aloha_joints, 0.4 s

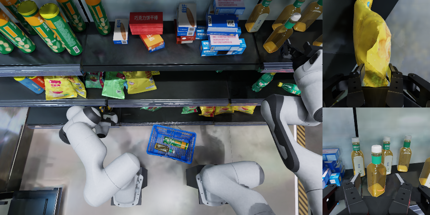R joints 8 -47 -35 -147 -34 179 -37, 466 -474 600, 95 -19 -26, -19 -98 0, 62. L joints 41 87 -9 -86 -142 130 14, 573 490 -283, 88 2 -47, 37 57 73, 42. Camera 0 45 1150, 36 0 -93, -1 -100 0
[0.716, 1.511, -0.163, -1.499, -2.481, 2.262, 0.250, 0.49, 0.139, -0.818, -0.616, -2.564, -0.591, 3.125, -0.645, 0.73]

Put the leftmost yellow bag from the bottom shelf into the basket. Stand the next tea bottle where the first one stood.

[0.736, 1.470, -0.164, -1.575, -2.506, 2.215, 0.298, 0.49, 0.139, -0.818, -0.616, -2.564, -0.591, 3.125, -0.645, 0.73]
